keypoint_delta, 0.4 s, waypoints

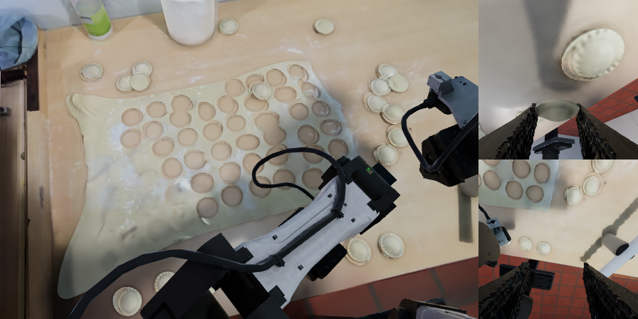R 300 495 199, -4 100 6, 93 1 38, 63. L 96 665 83, -22 95 -23, 67 -3 -75, 45. Camera 696, 0 92 38, 100 0 0

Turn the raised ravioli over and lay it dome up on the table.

R501501500500499501500499501 L497502497487498502492495494
